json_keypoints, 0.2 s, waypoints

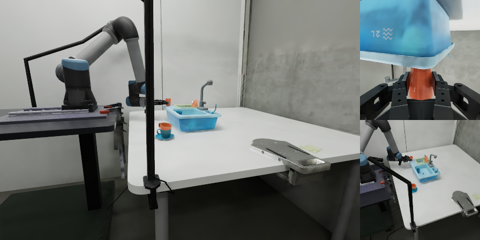R 513 218 127, 92 -39 0, 39 92 -1, 34. Camera 254 -1027 290, 27 94 -23, 96 -28 1
{"arm": {"points": [403.1, 265.3, 127.6, 502.9, 193.6, 127.6, 524.0, 243.0, 127.3]}}

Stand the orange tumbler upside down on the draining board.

{"arm": {"points": [405.5, 261.4, 130.6, 511.9, 205.1, 130.7, 519.8, 223.5, 130.6]}}
